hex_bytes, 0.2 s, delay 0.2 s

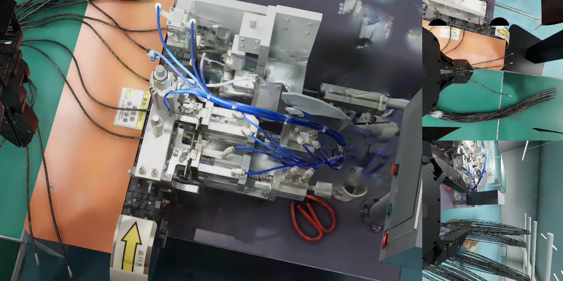R 295 891 -31, 33 25 91, 94 0 -33, 108. L -298 1055 315, 2 96 -28, -100 5 9, 3. Camera 1114, 0 96 28, 100 0 0

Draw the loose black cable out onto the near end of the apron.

8008008008008008000007E871B85282E7D9745FFF
